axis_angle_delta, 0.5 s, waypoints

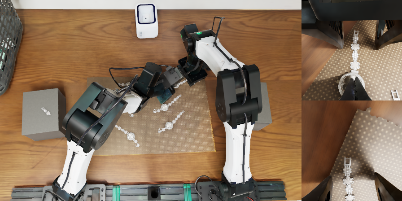R 417 -155 16, -5 -1 -100, -90 -44 5, 43. L 391 -96 23, 39 -72 -57, -88 -48 0, 1. Camera -8 32 903, 36 -4 -93, -3 -100 3

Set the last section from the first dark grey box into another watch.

right position: 0.7 -0.1 2.4; rotation: 0.25 -0.97 0.00 2.2; gripper: 4.4
left position: 0.7 -0.7 2.0; rotation: 0.44 0.63 0.64 0.7; gripper: 0.1
